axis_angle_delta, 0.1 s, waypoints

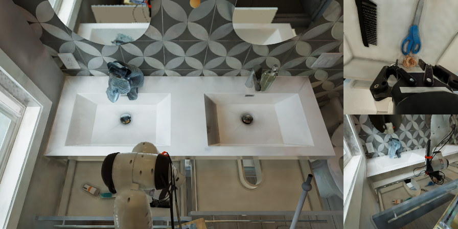R 327 -212 -236, -5 -17 -99, 100 -8 -3, 68. Camera 86 -133 1098, 44 -11 -89, -25 -97 0

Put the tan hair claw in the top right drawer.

position: 0.1 0.0 -0.8; rotation: -0.19 -0.69 -0.70 0.3; gripper: 4.8
